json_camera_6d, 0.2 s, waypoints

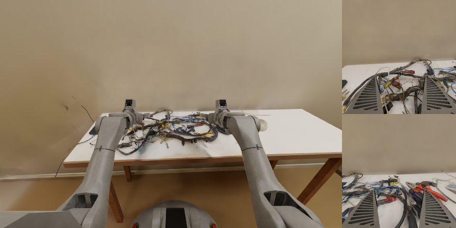R 253 5 876, 0 -8 100, 100 -1 0, 119. L -201 3 871, 1 -9 100, 100 1 -1, 119. Base. Camera 575, 0 -87 -50
{"right": {"position": [0.253, 0.005, 0.876], "rotation": [-0.009, -0.997, -0.080, 1.000, -0.009, -0.004], "gripper": 0.119}, "left": {"position": [-0.201, 0.003, 0.871], "rotation": [0.005, -0.996, -0.091, 1.000, 0.006, -0.013], "gripper": 0.119}, "base": [0.000, 0.000, 0.000]}

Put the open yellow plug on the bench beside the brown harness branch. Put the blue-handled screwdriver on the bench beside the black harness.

{"right": {"position": [0.253, 0.005, 0.876], "rotation": [-0.009, -0.997, -0.081, 1.000, -0.009, -0.004], "gripper": 0.119}, "left": {"position": [-0.201, 0.003, 0.871], "rotation": [0.005, -0.996, -0.092, 1.000, 0.006, -0.013], "gripper": 0.119}, "base": [0.010, 0.000, -0.004]}
